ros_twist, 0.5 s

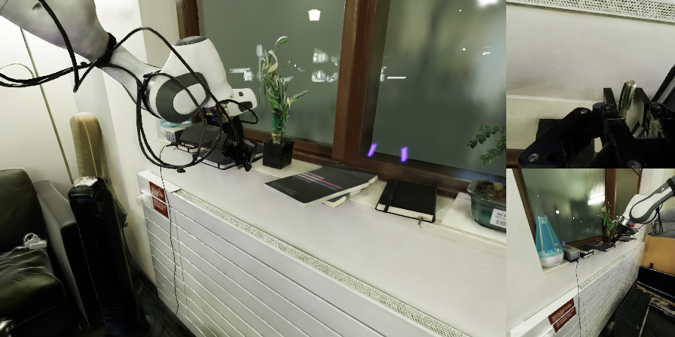R 698 17 11, 44 5 -89, -11 99 1, 25. Camera 191 -484 264, 69 63 -35, 67 -74 -2

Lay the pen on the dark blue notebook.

twist: {linear: {x: -0.001, y: 0.000, z: 0.001}, angular: {x: -0.01, y: 0.00, z: 0.00}}
gripper: {position: 0.000}
